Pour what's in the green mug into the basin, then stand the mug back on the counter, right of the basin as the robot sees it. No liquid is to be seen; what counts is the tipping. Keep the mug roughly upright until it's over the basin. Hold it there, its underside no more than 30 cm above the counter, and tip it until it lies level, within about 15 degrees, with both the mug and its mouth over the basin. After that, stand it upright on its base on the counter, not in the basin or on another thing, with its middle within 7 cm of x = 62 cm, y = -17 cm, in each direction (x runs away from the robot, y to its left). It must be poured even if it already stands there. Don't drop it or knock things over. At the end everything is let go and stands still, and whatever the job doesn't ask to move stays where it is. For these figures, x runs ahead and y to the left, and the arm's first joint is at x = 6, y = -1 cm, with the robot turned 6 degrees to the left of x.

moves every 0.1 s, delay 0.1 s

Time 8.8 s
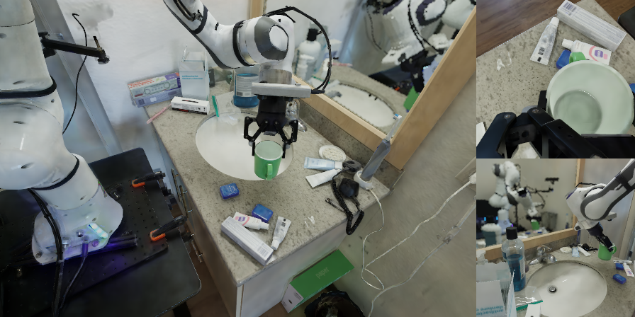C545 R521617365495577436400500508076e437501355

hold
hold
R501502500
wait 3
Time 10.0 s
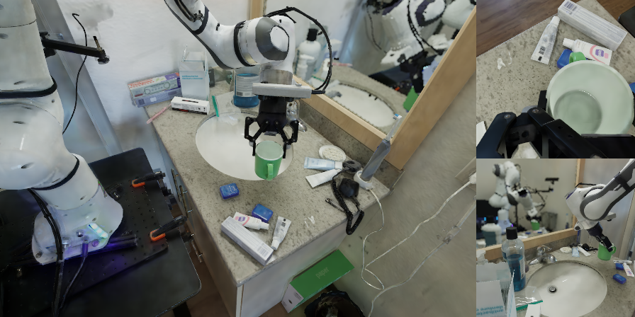C545 R521617365495577436400500508076e438502356

R490500531500483500490
R487500539500477499490
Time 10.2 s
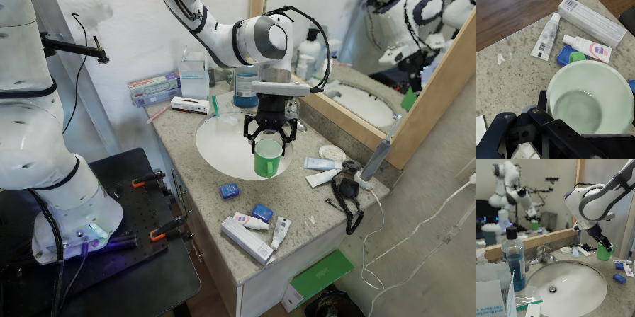C545 R520617370497577436400499503076e437502357

R490499529500480499490
R489499529500479498490
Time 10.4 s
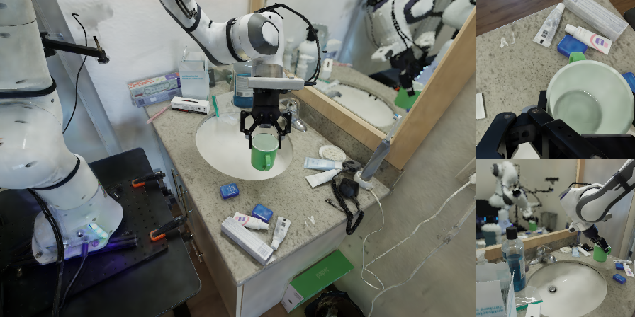C545 R519617375501576436400498496076e436501358

R489498529501476498490
R492498522501480498490
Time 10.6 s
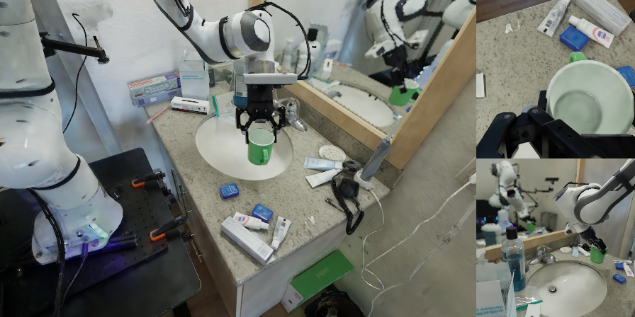C545 R517617382509576436401498484076e434501359

R489498526501478498490
R488497530502476498490
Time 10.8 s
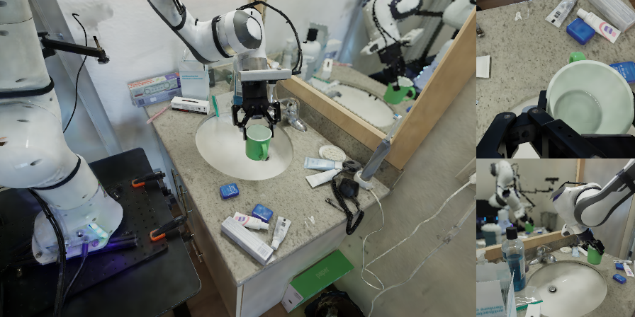C545 R516617386514576437403498475076e433500360

R490498524502480498490
R488497527502478498490
